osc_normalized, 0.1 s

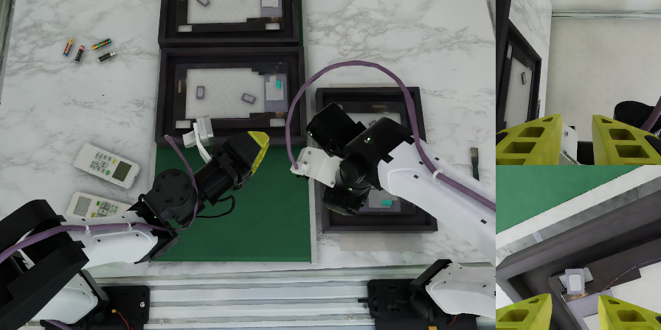R 189 -162 68, 0 0 -100, 91 -42 0, 31. L 260 -17 166, 63 -78 -2, 1 -2 100, 19. Camera -1 -2 856, 30 2 -95, -2 -100 -3

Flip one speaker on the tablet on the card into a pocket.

[0.001, -0.003, -0.035, -0.003, 0.005, 0.026, 0.31, 0.002, 0.004, 0.007, -0.008, -0.005, 0.003, 0.57]
